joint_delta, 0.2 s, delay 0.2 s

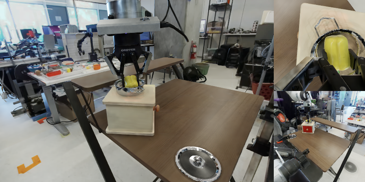R joints 35 53 -16 -78 13 127 57, 673 283 143, -2 -3 -100, 65 76 -3, 40. Camera 342 559 287, 69 -62 -37, -68 -73 -4

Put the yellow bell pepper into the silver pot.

R492499510494507518493515
